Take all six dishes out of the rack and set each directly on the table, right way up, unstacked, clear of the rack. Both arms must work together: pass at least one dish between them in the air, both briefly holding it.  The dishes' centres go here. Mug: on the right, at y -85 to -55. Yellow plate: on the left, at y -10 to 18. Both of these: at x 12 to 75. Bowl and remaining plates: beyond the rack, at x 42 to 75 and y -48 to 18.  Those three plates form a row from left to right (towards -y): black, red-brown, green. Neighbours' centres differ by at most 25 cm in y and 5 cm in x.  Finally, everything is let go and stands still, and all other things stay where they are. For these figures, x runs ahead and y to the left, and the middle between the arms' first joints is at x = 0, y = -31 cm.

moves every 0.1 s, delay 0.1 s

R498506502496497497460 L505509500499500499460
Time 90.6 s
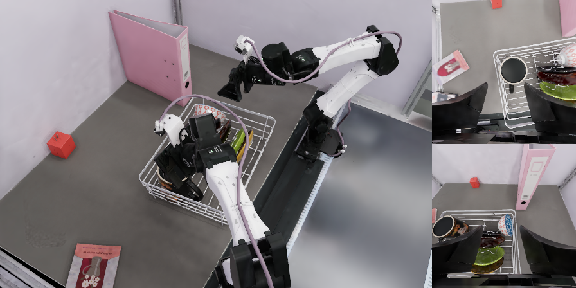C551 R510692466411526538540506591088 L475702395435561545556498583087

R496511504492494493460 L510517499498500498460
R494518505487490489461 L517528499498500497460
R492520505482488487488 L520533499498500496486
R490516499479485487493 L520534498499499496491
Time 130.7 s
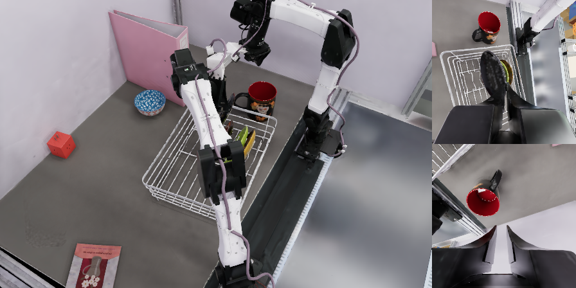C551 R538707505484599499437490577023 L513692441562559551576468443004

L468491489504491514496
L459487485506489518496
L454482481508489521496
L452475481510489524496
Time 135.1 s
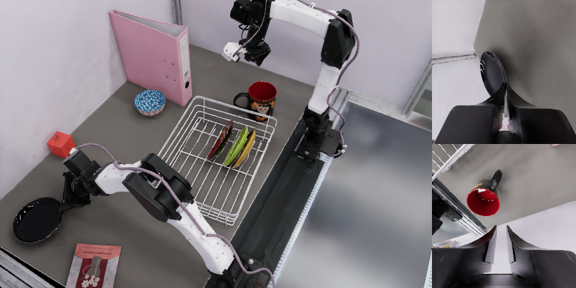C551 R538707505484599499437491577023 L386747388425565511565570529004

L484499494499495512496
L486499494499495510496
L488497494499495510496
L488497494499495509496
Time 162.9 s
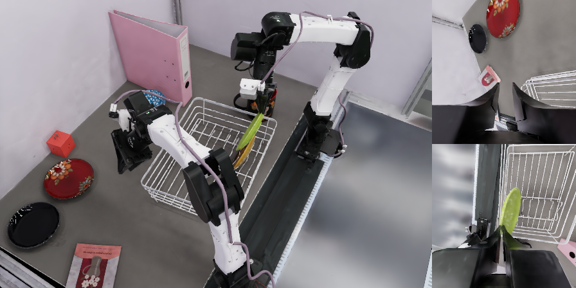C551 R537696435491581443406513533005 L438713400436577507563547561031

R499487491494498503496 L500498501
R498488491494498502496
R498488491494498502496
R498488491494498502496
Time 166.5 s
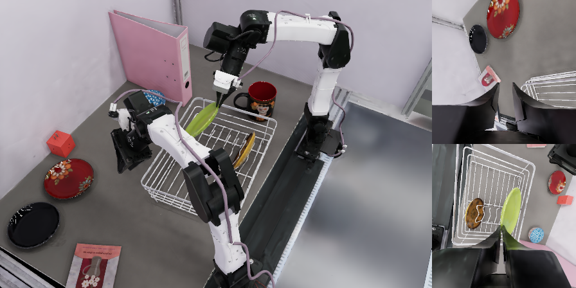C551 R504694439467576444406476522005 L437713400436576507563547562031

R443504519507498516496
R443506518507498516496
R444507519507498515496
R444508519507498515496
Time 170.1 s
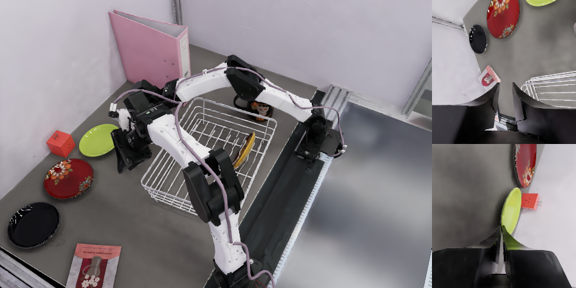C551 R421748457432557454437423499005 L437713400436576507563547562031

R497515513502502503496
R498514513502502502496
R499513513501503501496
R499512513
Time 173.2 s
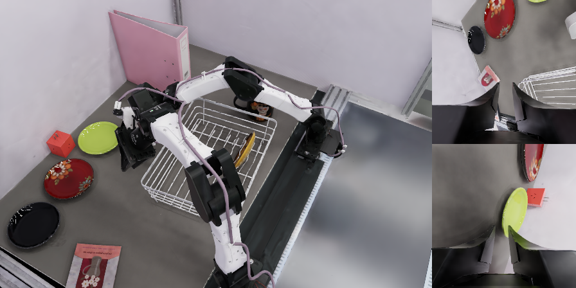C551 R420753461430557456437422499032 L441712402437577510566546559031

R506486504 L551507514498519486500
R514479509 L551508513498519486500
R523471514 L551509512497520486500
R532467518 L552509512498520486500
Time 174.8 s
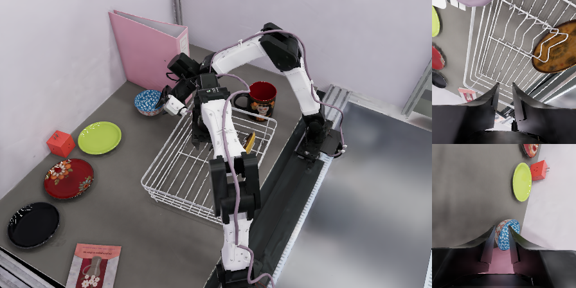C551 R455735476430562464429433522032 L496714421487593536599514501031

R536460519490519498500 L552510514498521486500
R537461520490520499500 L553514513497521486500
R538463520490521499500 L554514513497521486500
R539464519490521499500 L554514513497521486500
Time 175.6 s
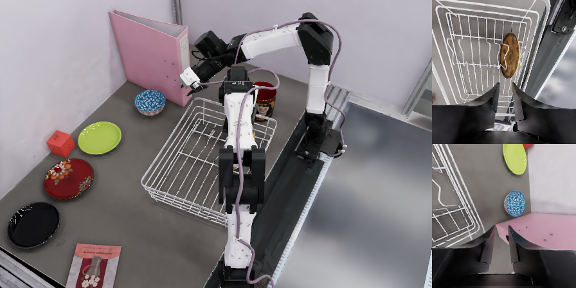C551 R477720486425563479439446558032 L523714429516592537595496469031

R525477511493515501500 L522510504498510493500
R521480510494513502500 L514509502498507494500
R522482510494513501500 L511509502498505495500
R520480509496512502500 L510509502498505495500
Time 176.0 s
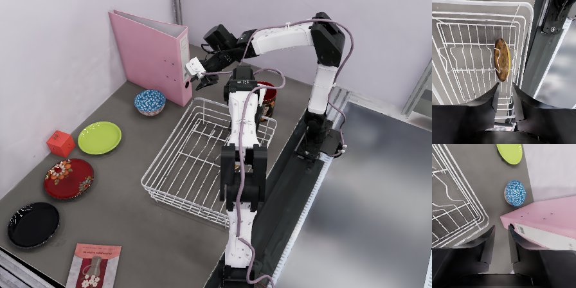C551 R485717489424563485447452570032 L527715430521591536593493464031

R513480507498509503500 L509509502498505496500
R511482505498507504500 L509509502498505496500
R511485505498506503500 L508509502498504496500
R511486506498507503500 L506506502499503497500
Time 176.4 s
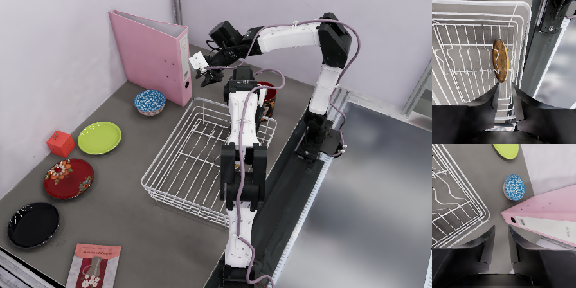C551 R489715490423563489452455575032 L528716430523591534592491462031

R511483506499507504500 L504502501
R510482506499507504500 L502499501
R511482506499506504500
R508484505500505504500
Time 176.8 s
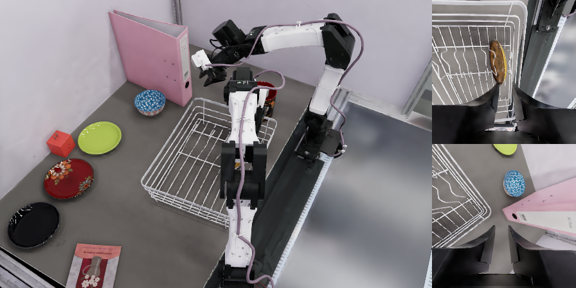C551 R491714491423563491455457579032 L530717430526591532591488460031

R505486504500504504500
R503487502501503504500
R502487502501502504500
R502487502501502504500
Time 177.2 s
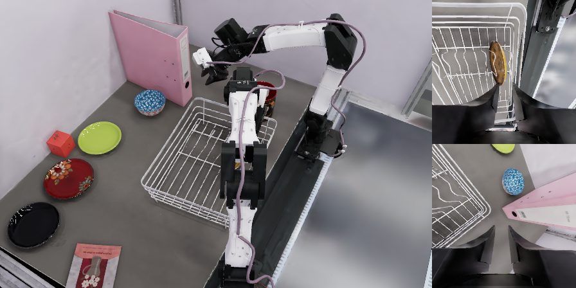C551 R493713492423563492457458580032 L530717430526591533591488460031

R502487502501502504500
R501488502501501504500
R500491502501501503500
R499496502
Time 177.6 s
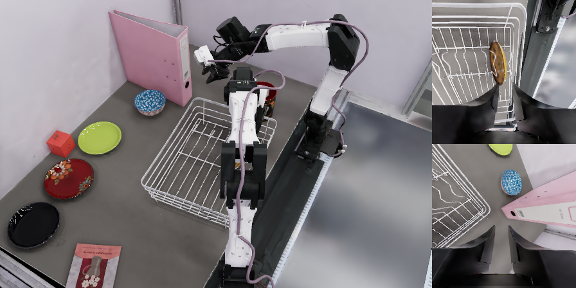C551 R493711492422562493459457580032 L530717431526591533591488460031

R498499501
R498500501
R498500501
R498500501
R498500501
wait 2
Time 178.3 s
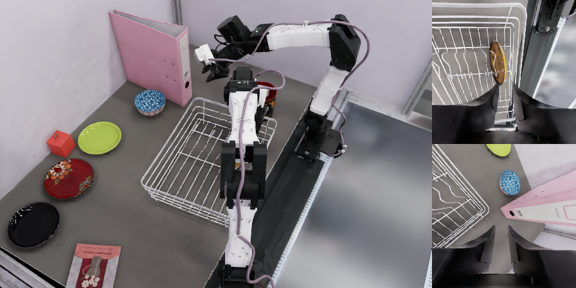C551 R493710492421561494460456580032 L530717431526591533591488460031

hold
hold
hold
L500506499500501500500
L501513498500503499500
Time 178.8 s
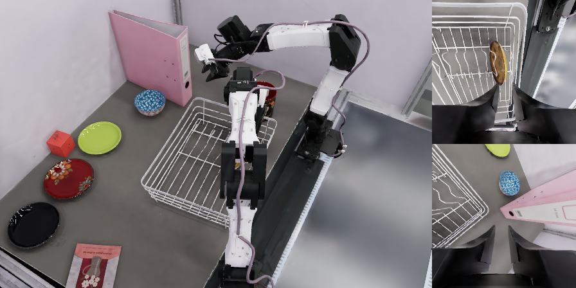C551 R493710493421561494460456580032 L530717430526591533591489460031

L502519500500504499500
L504521504501504499500
L506517509503504499500
L508517511503503498500
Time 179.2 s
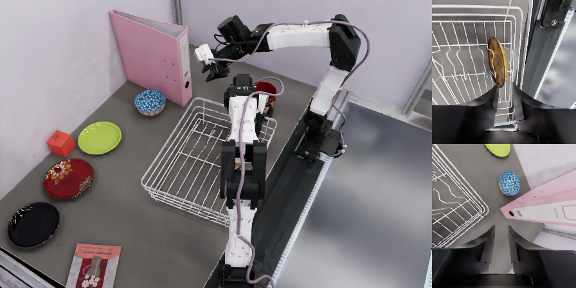C551 R493710493421561494460456580032 L530723429526592531591488459031

L508516511502503498500
L507517510501503498500
L506515508
L505514505
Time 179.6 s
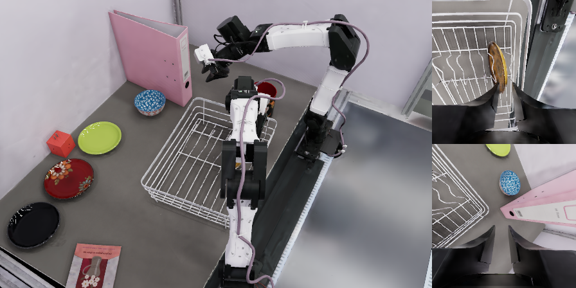C551 R493710493421561494460456580032 L531725431526590534590489458031

L505514503498502499500
L504513502498502499500
L504513501497502499468
L503512501497501499468
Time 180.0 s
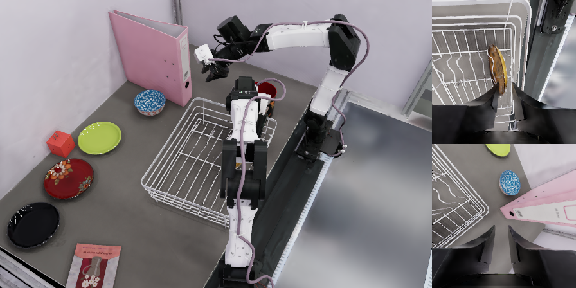C551 R493710493421561494460456580032 L531726432527590534590490457026

L502510501497501499479
L501509501498500499493
L501508501498500499493
L501509501498500499493
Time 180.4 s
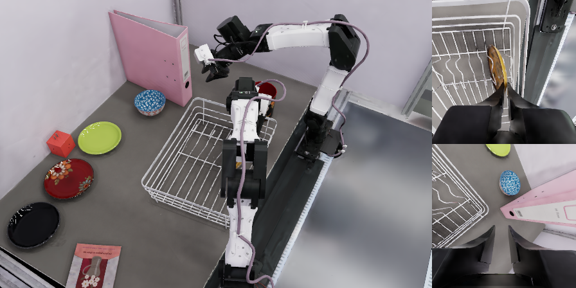C551 R493710493421561494460456580032 L532726432527590534589489456008

L500504502497499497493
L499498502496499496493
L498488503495499492493
L496478503495498489493
L495464501496497486493
L496450499497497484493
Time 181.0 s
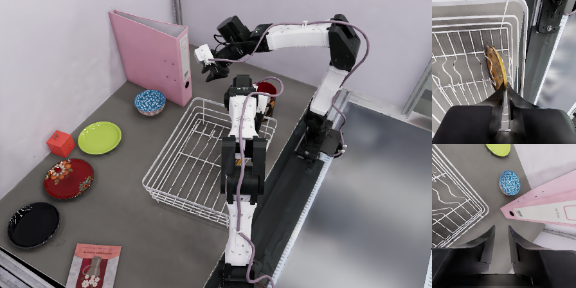C551 R493710493421561494460456580032 L532726433533590529588482456007

L502440496501498487493
L508437493504499490493
L511440488507500493493
L513439484508500494493
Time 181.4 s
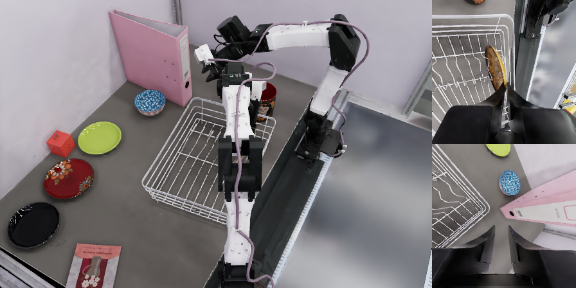C551 R493710493421561494460456580032 L532714434542586529586472458007

L513434483512501494493
L515426483515501493494
L511436487515501494494
L506449491512500496494
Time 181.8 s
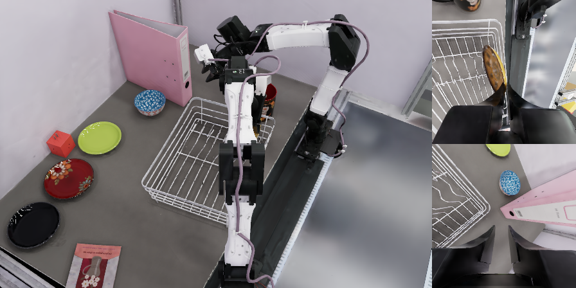C551 R493710493421561494460456580032 L536705430545583532584471455006

L503464494508499497494
L503473495505499497494
L503476495505499497494
L503475495505499497494
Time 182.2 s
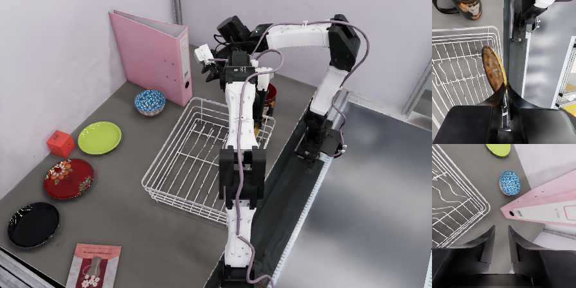C551 R493710493421561494460456580032 L536700430546581535584472454006

L502477496505500497494
L502479496505500497494
L502486497504500498494
L501495498
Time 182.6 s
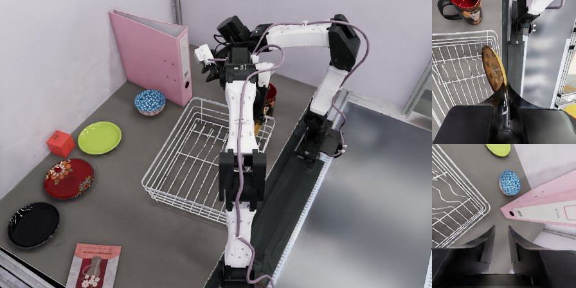C551 R493710493421561494460456580032 L537694429547579539584473453006

L500503501
L499507502
L499508503
L499508502
L499507502
L499507502
L500507502
L500507502
L500507502
L499506502
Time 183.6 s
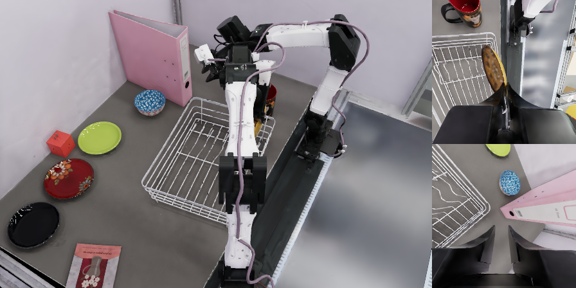C551 R493710493421561494460456580032 L537692428548578540584473453006

L499504502
L500501502
hold
hold
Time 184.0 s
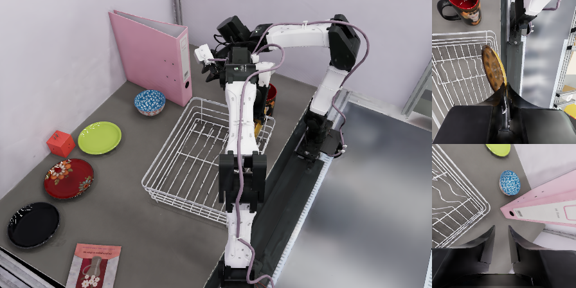C551 R493710493421561494460456580032 L537694428548578539584472453006

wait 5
L490496497503500503494
L481493494506500506494
L468491488509500510494
L456486484513500514494
L449481480516501516494
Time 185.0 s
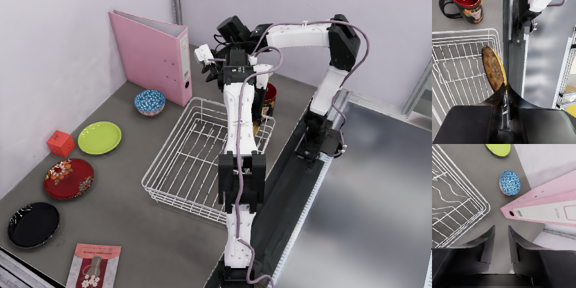C551 R493710493421561494460456580032 L533696428546580540585475453006

L448479481518502518494
L450484481517502518494
L450491483514502519494
L450495484513502519494
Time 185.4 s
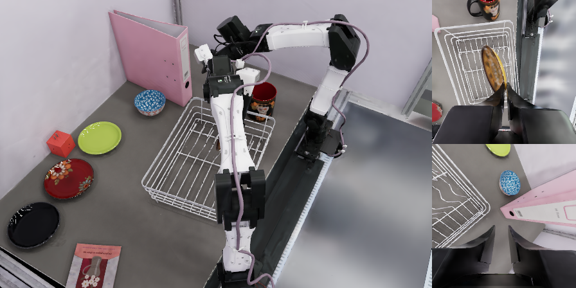C551 R493710493421561494460456580032 L519692422535579550587492452006

L449496485513502519494
L449496484513502519494
L449495484513502520494
L450495485513503520494
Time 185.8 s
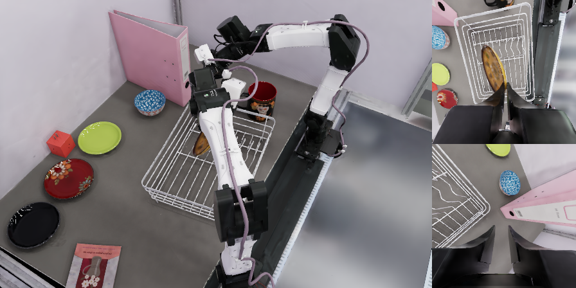C551 R493710493421561494460456580032 L505694416524579556588507452006

L451496485513503521494
L451497485512502520494
L451498485511502521494
L451497486511502521494
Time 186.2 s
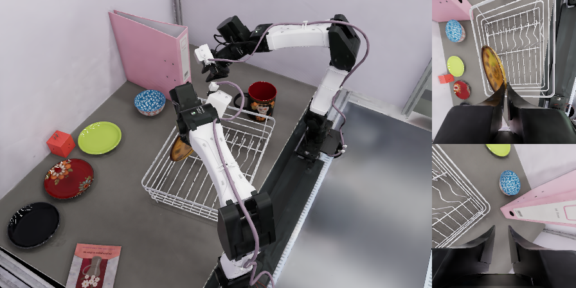C551 R493710493421561494460456580032 L491697410513578562586522454006

L451498487511502521494
L453499487510502520494
L454500487510502520494
L456500487509503519494
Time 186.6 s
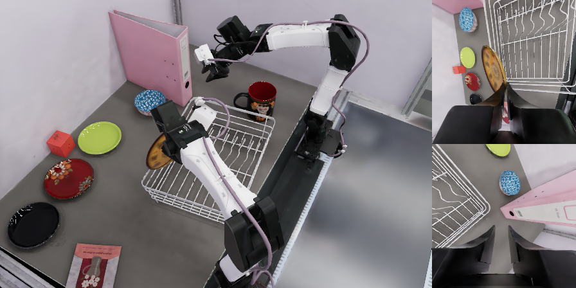C551 R493710493421561494460456580032 L477701404501576565583536457006

L457501488509504518494
L457501488509504518494
L458502489509504518494
L460503489508504518494
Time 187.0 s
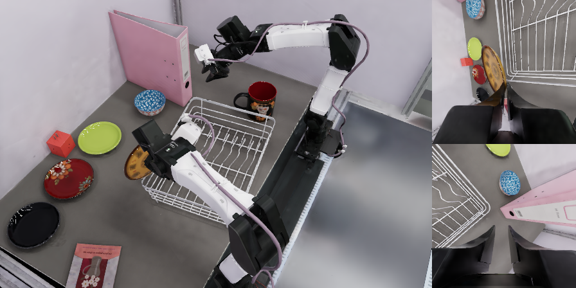C551 R493710493421561494460456580032 L464706398491573567579547460006

L460502489508504518494
L460502489508505519494
L460503489507505519494
L461507489506505518494
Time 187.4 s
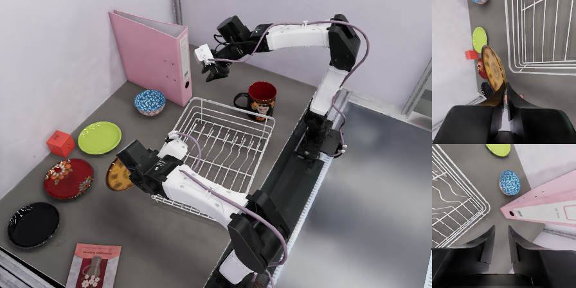C551 R493710493421561494460456580032 L453712392482570569573556462006

L461510490505505517494
L462516490504506517494
L463520490504506516494
L466521490503507517494
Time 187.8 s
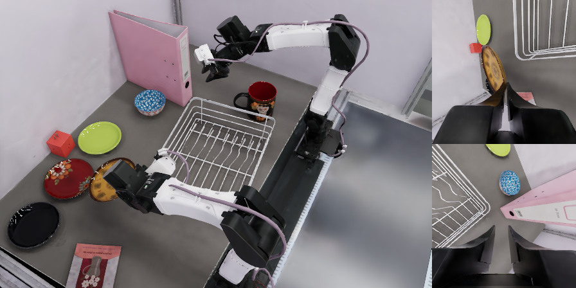C551 R493710493421561494460456580032 L442719386475566570567565463006

L467520490503507517494
L468521491503507518494
L470522492503507517494
L473525493503507517494
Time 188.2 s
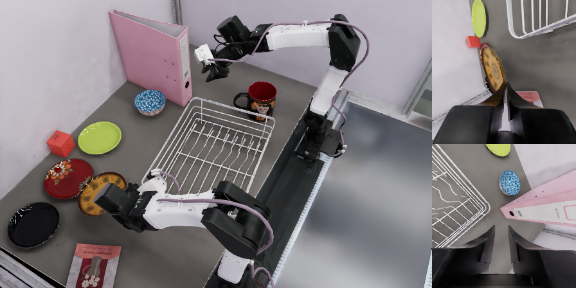C551 R493710493421561494460456580032 L434730380471565571560570461006

L475527495503506516494
L481513499503506514494
L485511502503505513494
L488508504503505512494
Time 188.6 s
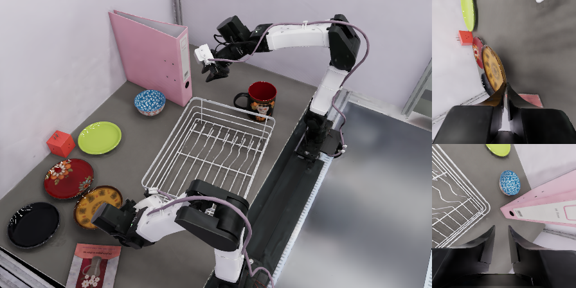C551 R493710493421561494460456580032 L429742377468563571555573459006

L490511504503504510494
L493510503502503507494
L494507502502503506494
L493502503503503507494
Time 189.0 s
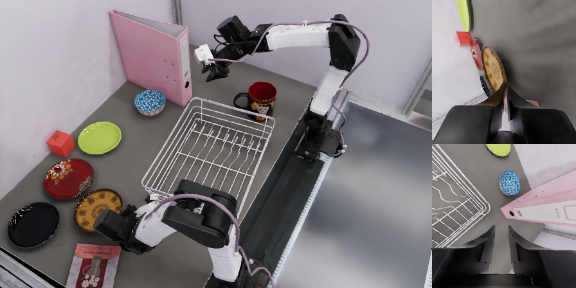C551 R493710493421561494460456580032 L428748377467562571551575459006

L494503503503502506494
L496506502502502504495
L498503502502502504495
L497501502502502504494
